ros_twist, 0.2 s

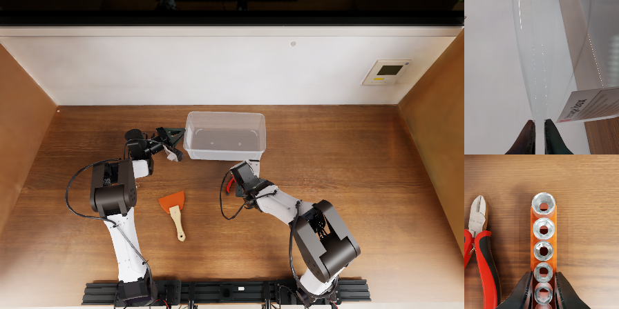R 360 -78 29, 50 -1 -87, -3 -100 -1, 17. L 555 178 98, 57 -82 -6, -2 5 -100, 8. Camera 26 -8 896, 47 -1 -88, -1 -100 1

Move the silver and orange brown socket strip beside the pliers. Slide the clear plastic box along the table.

right_twist: {linear: {x: 0.001, y: 0.000, z: -0.067}, angular: {x: -0.02, y: -0.03, z: 0.01}}
right_gripper: {position: 0.000}
left_twist: {linear: {x: 0.002, y: -0.001, z: 0.003}, angular: {x: 0.00, y: 0.00, z: 0.00}}
left_gripper: {position: 0.003}
